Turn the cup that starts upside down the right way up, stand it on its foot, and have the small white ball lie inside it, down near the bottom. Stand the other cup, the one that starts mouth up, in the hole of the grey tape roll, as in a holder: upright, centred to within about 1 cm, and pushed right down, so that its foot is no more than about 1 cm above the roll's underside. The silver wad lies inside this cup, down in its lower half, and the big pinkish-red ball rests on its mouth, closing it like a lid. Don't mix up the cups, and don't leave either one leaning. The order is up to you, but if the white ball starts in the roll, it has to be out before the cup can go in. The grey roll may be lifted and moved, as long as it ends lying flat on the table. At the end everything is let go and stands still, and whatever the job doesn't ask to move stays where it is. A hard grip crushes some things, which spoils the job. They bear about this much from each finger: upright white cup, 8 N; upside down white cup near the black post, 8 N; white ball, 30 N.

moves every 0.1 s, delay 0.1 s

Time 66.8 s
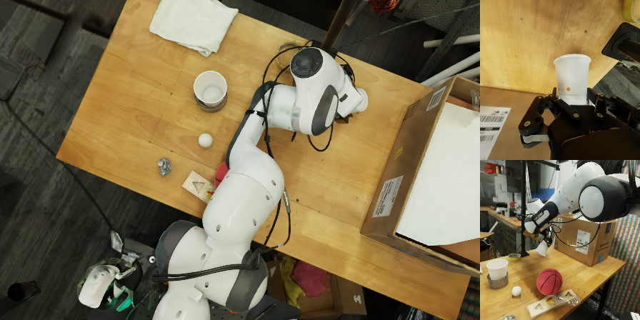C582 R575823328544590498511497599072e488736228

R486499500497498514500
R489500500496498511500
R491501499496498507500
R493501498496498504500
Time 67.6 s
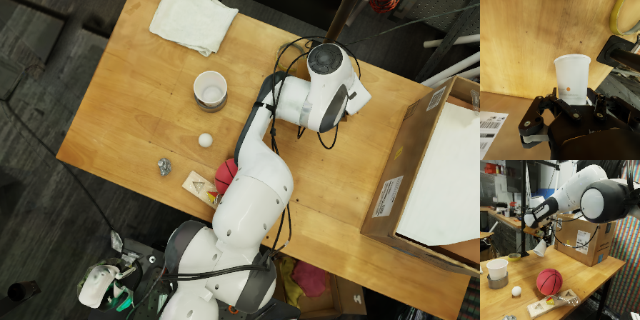C582 R573824330531595499510498599072e492738227

R496498497
R498499499
hold
hold
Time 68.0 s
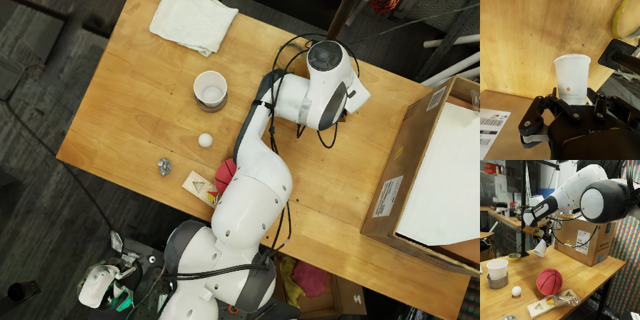C582 R571823329530595497509501600072e492738228

hold
R502500499
R502499499
R501499499
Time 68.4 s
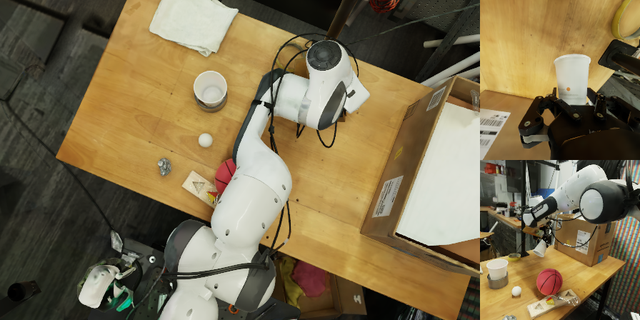C582 R571824329530595496509501600072e491739228

hold
hold
hold
hold
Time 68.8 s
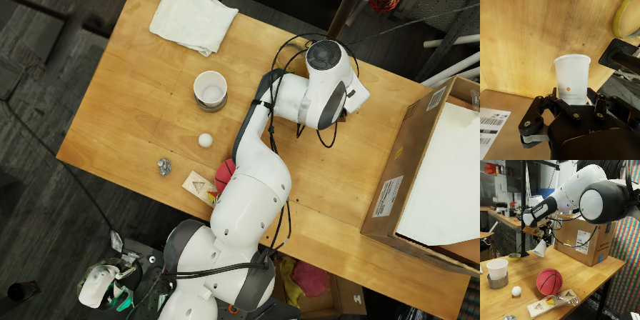C582 R571823329531595496509501600072e491739228

hold
R506506499
R511512499
R517518499501499501500
R520521500
R525519502502499499500
R528516504503499498500
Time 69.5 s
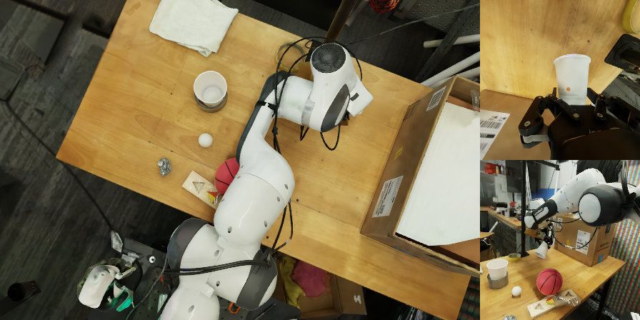C582 R575828327530595494510503599072e493741229

R528517505502498497500
R527519505502498496500
R525523506502498495500
R523525506502498494500
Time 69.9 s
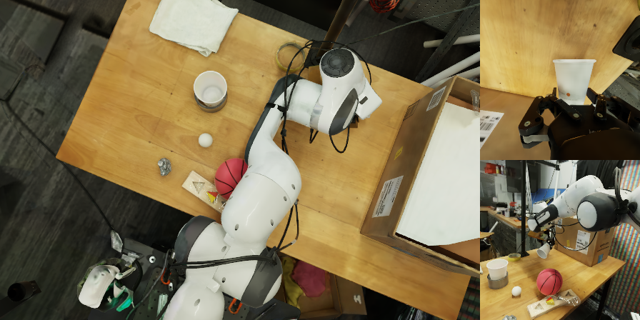C582 R582831326533594495510502599072e495745230

R517522506501498496500
R512516506501498497500
R509508506502499497500
R508503506502499497500
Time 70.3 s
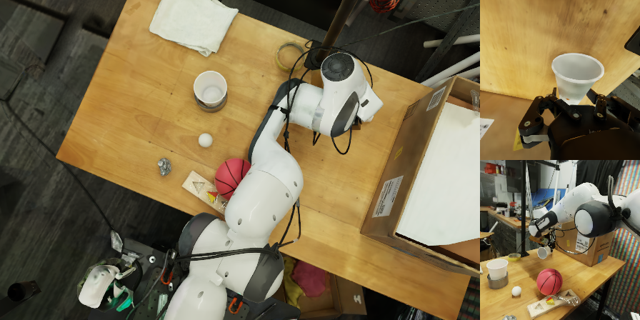C582 R585837326535594494510502599072e497749231

R507502505502499498500
R507502504502499498500
R504483503503500500500
R500465502505502502500
R491464500509506508500
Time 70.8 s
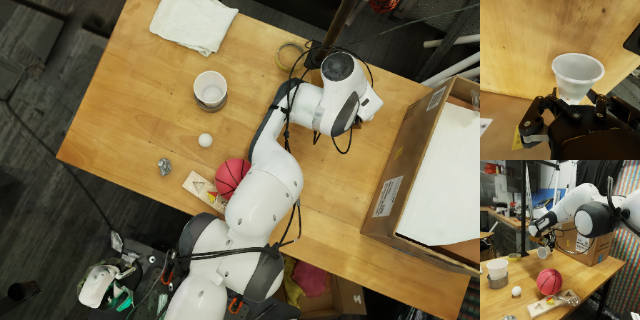C582 R585836327536593495510501600072e497749231

R479470495512510514500
R469482490513512519500
R463493486513513521500
R459499485513513522500
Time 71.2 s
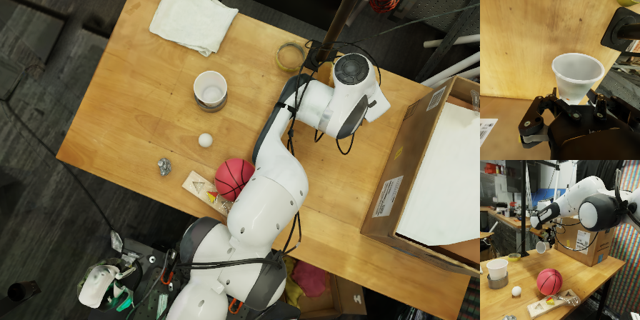C582 R582828328524597505520490598072e498743227

R458500485514513522500
R458499487515514521500
R458498486515514521500
R458497486515514520500
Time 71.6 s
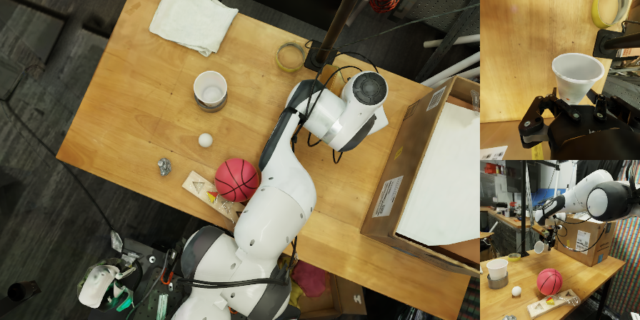C582 R575830327507599514533484593072e499737223

R458496485515514520500
R458495485515514520500
R458495485515513519500
R459494484515512519500
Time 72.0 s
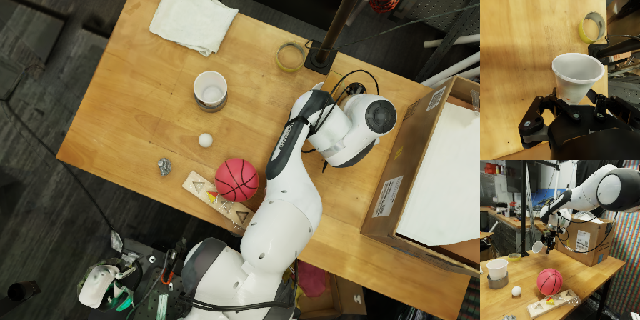C582 R566830326490595529550479584072e500731217

R459494483515512518500
R460494483515513518500
R461494482514513518500
R461495482514513517500
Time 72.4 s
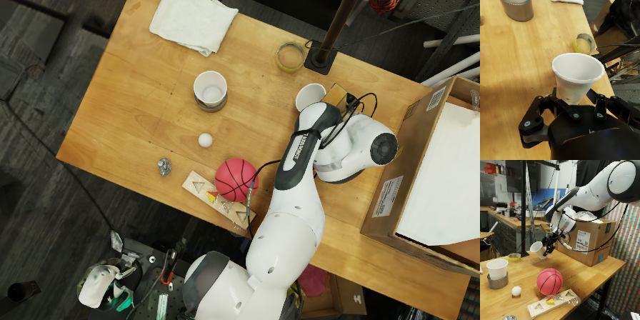C582 R557831325477586545565479573072e501726211

R462495482513513517500
R462495482513513517500
R463495481513513517500
R463495481512513516500
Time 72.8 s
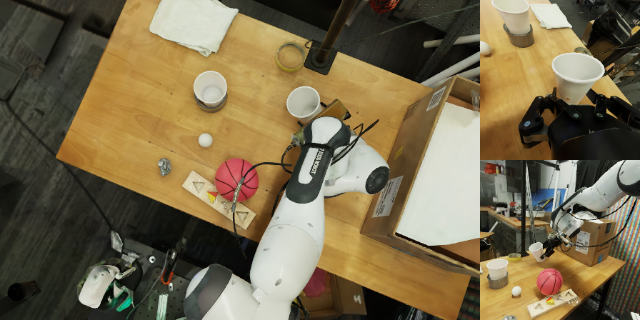C582 R548831323468572561577483561072e502723206

R464496481512513516500
R472496483507509511500
R473496483507508510500
R475494484507507510500
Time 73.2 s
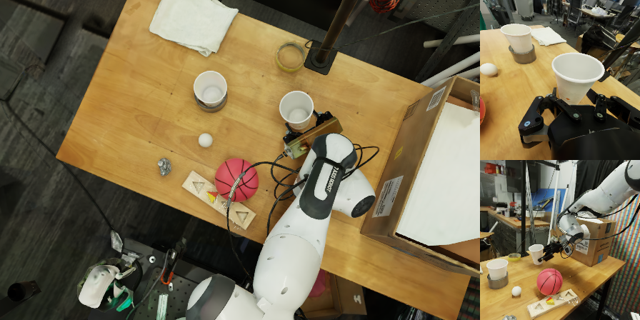C582 R541831321465559573586489549072e503721202

R474493485507507510500
R478493485505504508500
R479493486504503507500
R480492487504503507500
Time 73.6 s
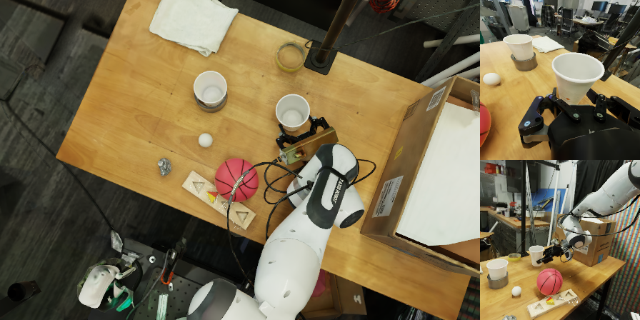C582 R537832320466550580590494542072e504720200

R479492488505504507500
R479492487505504507500
R479493486505504507500
R481493486504503506500
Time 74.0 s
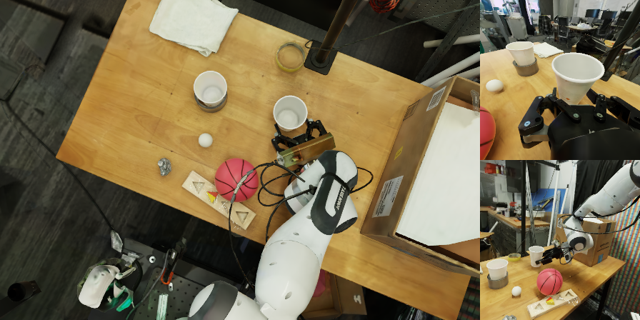C582 R534831320467544583592498538072e504720200

R484493487503502504500
R487493488
R488492489
R488492490
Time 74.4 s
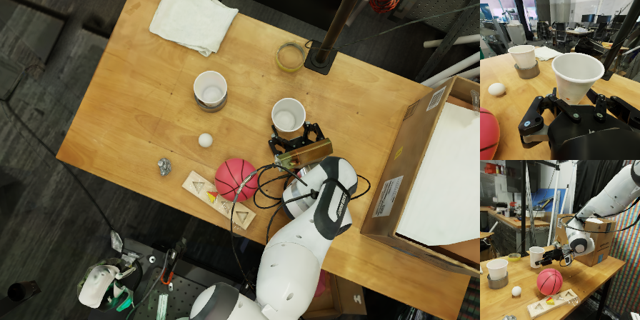C582 R532832319467541585593500536072e504719199

R488492490
R490494491
R493496492
R497498495
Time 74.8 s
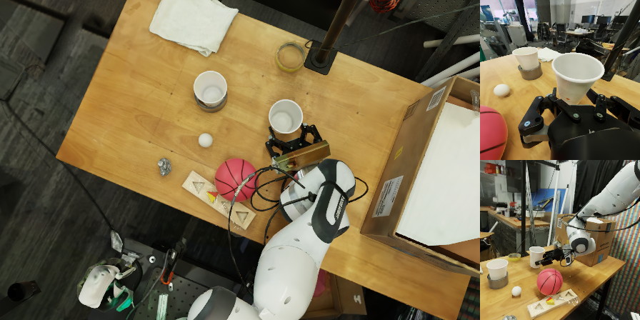C582 R530830317467540585593501536072e503718197

hold
hold
R501502502
R501502503
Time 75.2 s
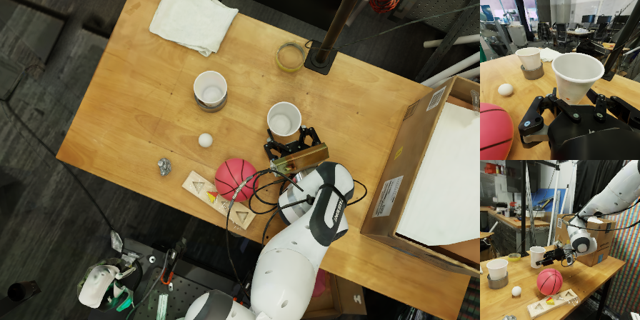C582 R529829316467540585593501536072e502717196

R501502503
R501502503
R501502503
R501502503
R501502503
R501502503
R503509500
R505515498499499500500
R506518496
R508518496
R508516496
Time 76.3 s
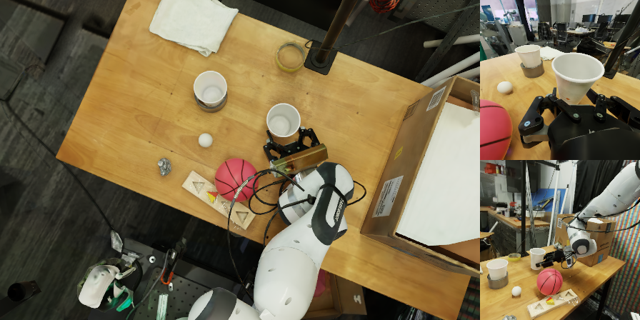C582 R529833315466540585593501536072e504718197

R507514497
R505512498
R504510499
R504509500
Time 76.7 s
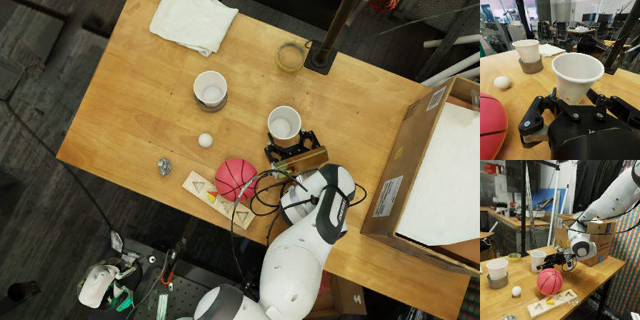C582 R530836315466540585593501536072e506720198

R504511500
R504511500
R504510499
R504510499
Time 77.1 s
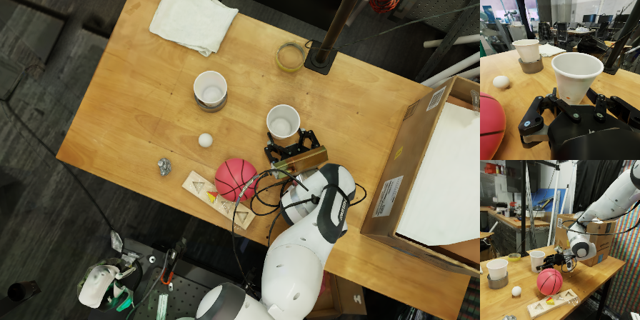C582 R530838315466540585593501537072e507721199

R504507499
R505504499
R505503499
R504502500
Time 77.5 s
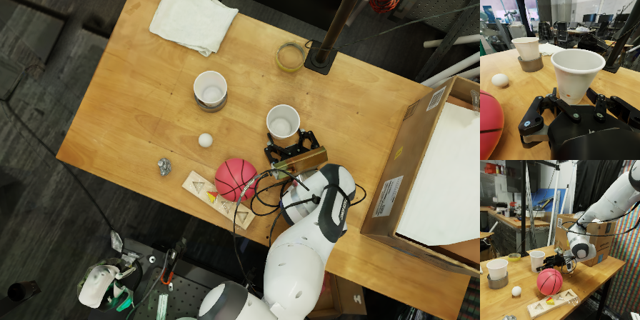C582 R530839315466540585593501537072e508722199

R502502500
R499502500
R498502500
R498502500
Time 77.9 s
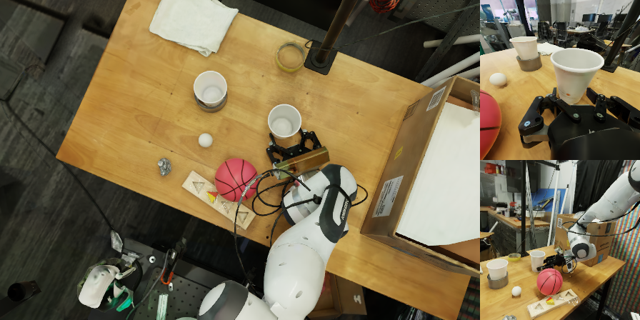C582 R531839315466540585593501536072e508722199

hold
hold
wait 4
R500500500499500500510
R500500500499501500510
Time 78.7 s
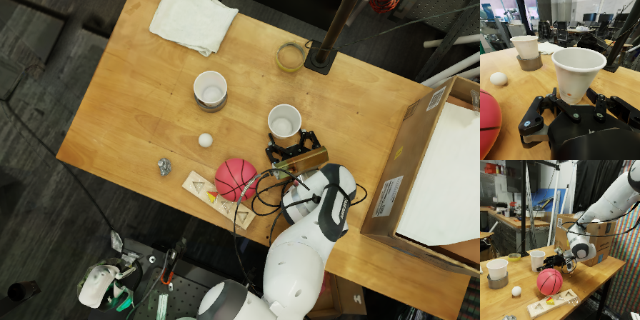C582 R531839315466541585593501537072e507722199

R500500500499501500509
hold
hold
hold
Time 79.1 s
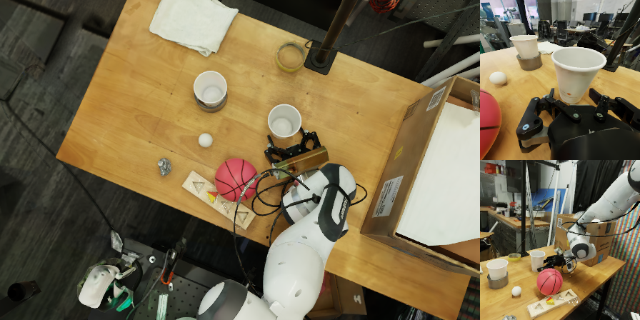C582 R531840315466541585593501537082e507722199

hold
hold
hold
R500498500
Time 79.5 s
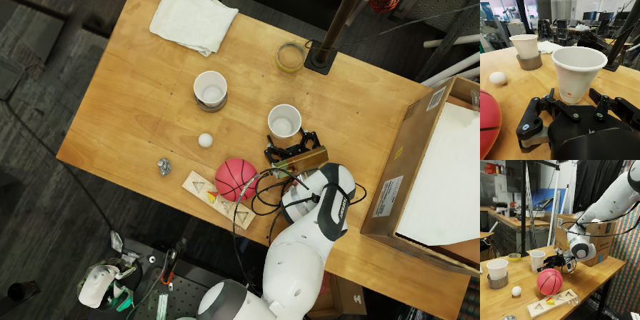C582 R531840315466542584593501537082e507722199

R505495486
R509493472
R509493472
R510478462
R508464456
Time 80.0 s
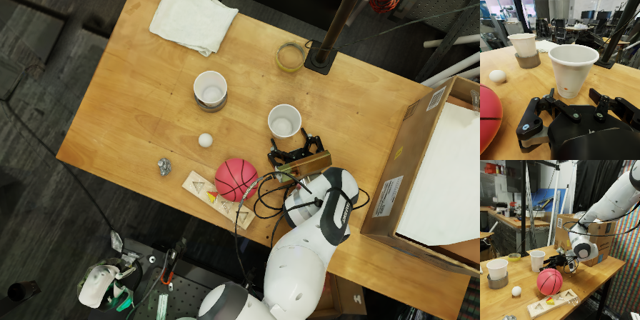C582 R534840311468543585594501534082e507720198

R500442459501495499500
R492427464500493497500
R475426475497487492500
R461432483495482488500
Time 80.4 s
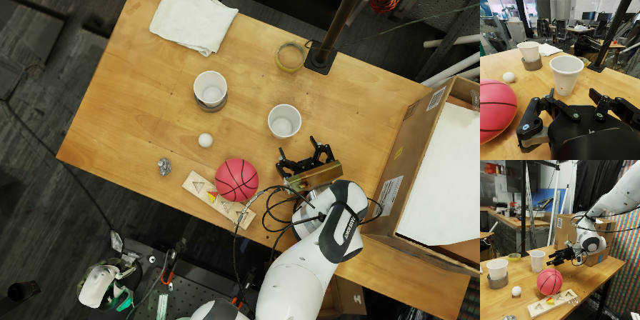C582 R538827304467543584593498537082e500713191

R453449487493479486500
R451464490492478485500
R454479490491478485500
R458489491491478485500
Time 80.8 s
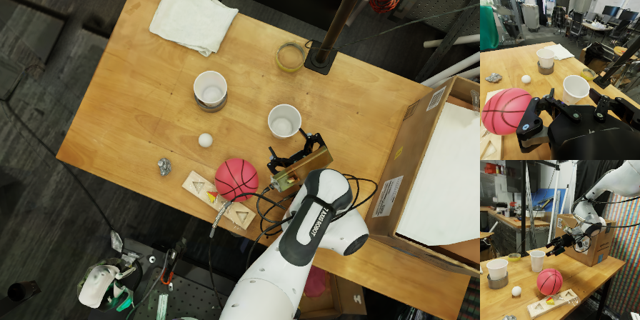C582 R526809304459556572581486557082e486705185

R463496491491478484480
R466498492491478483480
R470499495492479483482
R471498497492479483492
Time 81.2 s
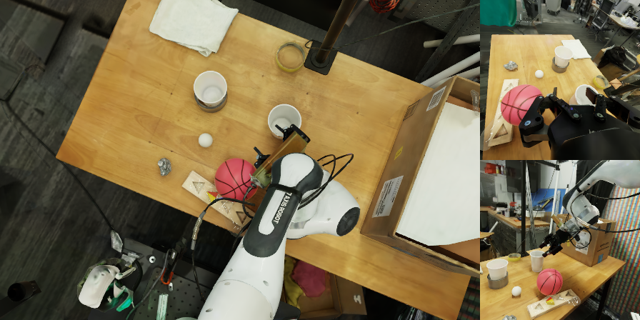C582 R516808303455567559566481573065e480703184

R472499498492479483500
R473500498491479482500
R474502498491479482500
R474502498492478483500
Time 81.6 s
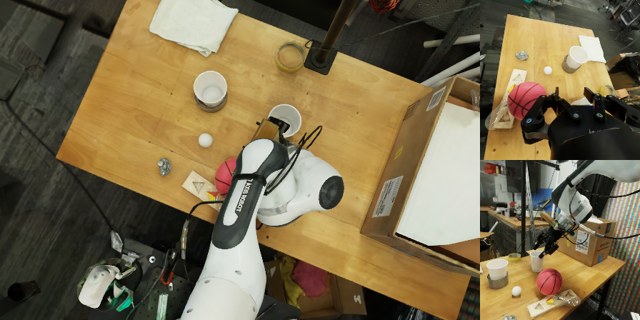C582 R507807304457579543545477586061e477703184

R475503498492478483500
R476504497492479483500
R476505497491479483500
R475506497491479483500
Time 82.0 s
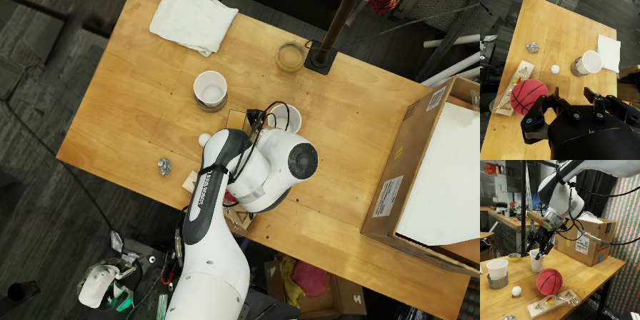C582 R499808304465589529521478595061e474702185

R475507497491478483500
R475508498490478483500
R474512498490478484500
R474515498489478484500
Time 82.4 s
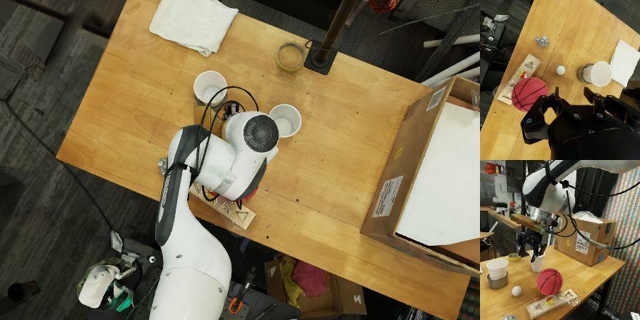C582 R489809306481597515494483598061e471703187

R473523497489479485500
R475527497489481487500
R480526496489484490500
R489526496491489493500
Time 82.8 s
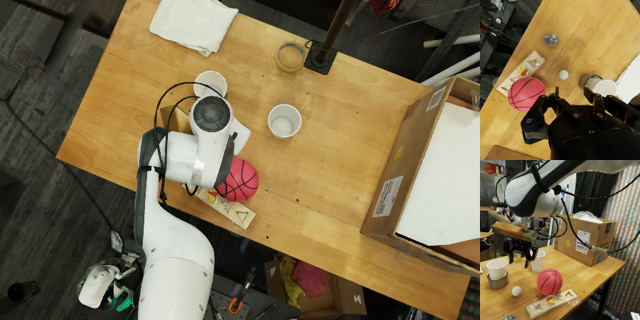C582 R479814306495600507474492596061e471704190

R497525496492493496500
R502523495493495497500
R504521495494496498500
R503518496495496498500
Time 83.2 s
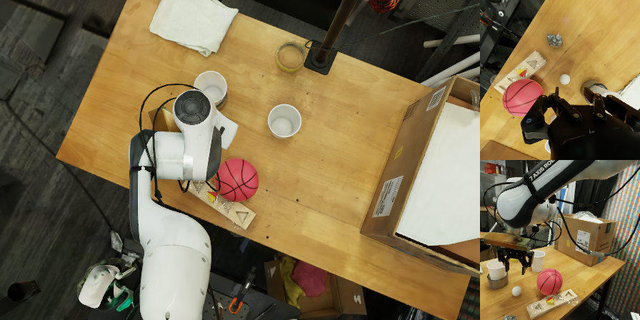C582 R477819306498600503469497595061e472705194

R503516496496497498500
R503515497497497498500
R503515497497497498500
R503516497497497498500
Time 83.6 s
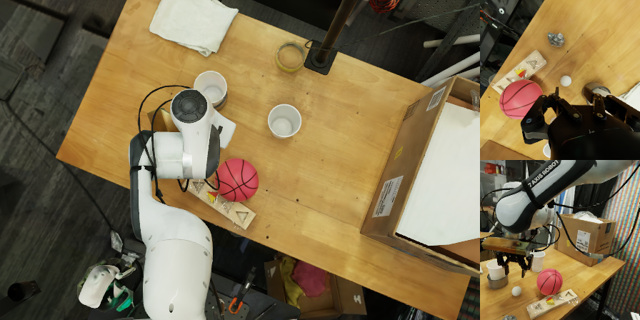C582 R476822306499600501467498594061e473706196

R504514496497498499500
R505511496497498499500
R506509496497498499500
R506507496497498499500
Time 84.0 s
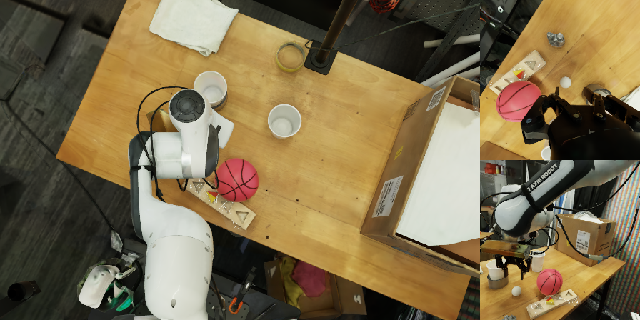C582 R475824306500600501466499594061e473707197

R506506496497499499500
R506506496497499499500
R506506496
R504504497
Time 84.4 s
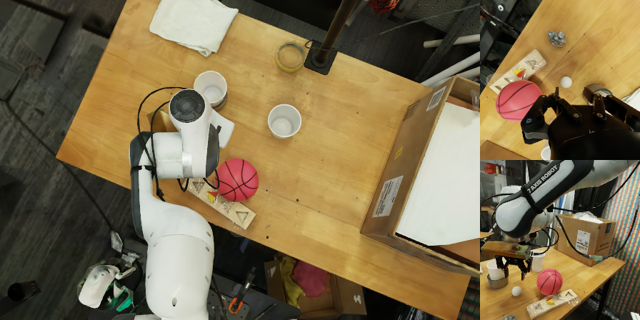C582 R476825306500600500466500594061e474707197

R502502498
R501499498
R500498498
R500498498
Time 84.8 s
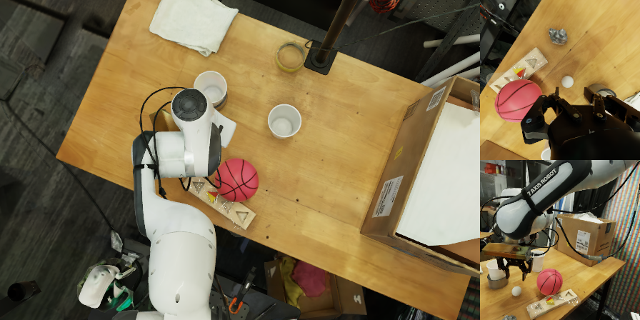C582 R477826306501600499466501594061e474707198

R500498498
hold
hold
hold
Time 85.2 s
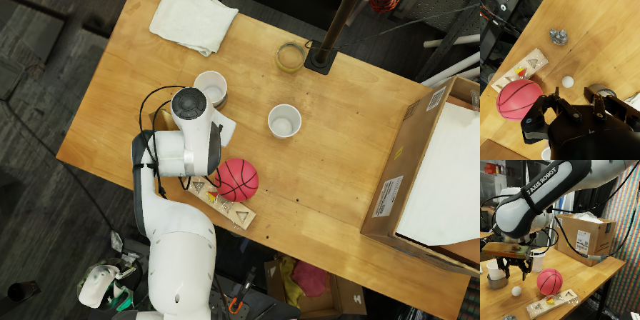C582 R477826306501600498465502594061e474707198

R500514498501499500500
R499528497
R499538497
R498544499503499501500
R497541501503500501500
R497536502503501501500
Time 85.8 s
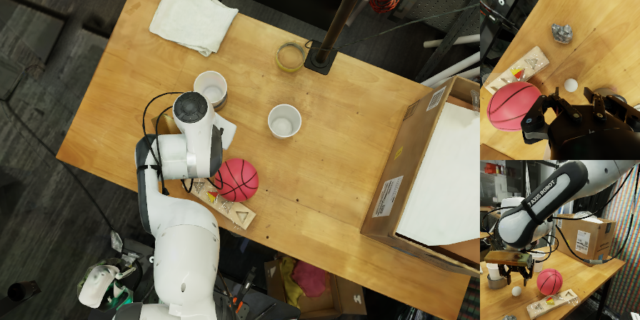C582 R477834304501600497464503593061e476709201

R497524503503501500477
R497513503504501500477
R497506503504501500480
R498503503504501500489
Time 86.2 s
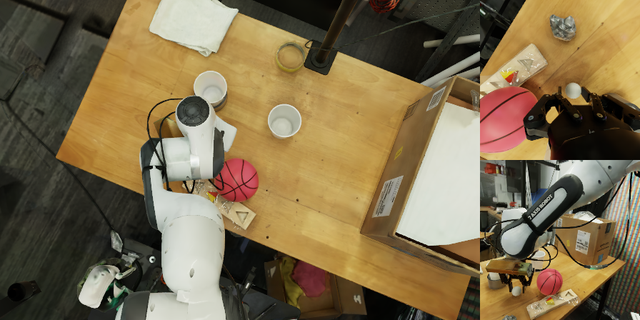C582 R477841304500600497463503593040e478711205

R498502502503501500500
R498502502503501500500
R499502500
R499502499
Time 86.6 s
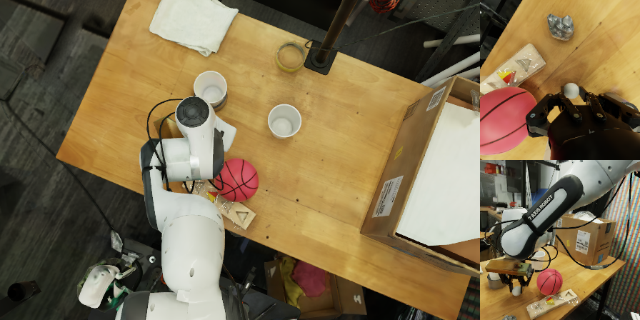C582 R477841305500600498464501593039e478711205

R499502498
R499502498
R500502498
R500502498
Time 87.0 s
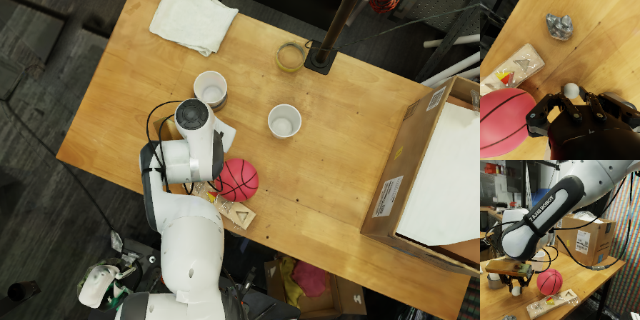C582 R477841305500600500464500593039e478711204

R501485498
R502468498
R509447500
R516429500499501500500
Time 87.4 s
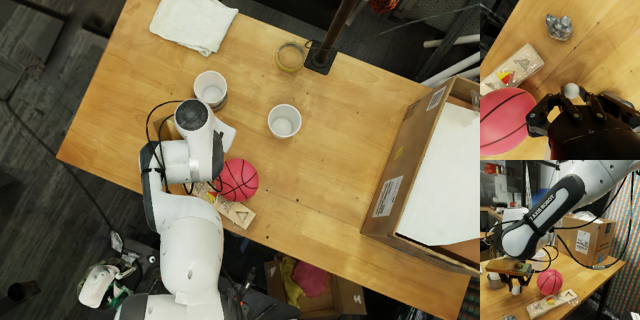C582 R477838306501600501465499594039e476710202

R525418501
R530414502498501501500
R539421504498502502500
R546430507498502503500
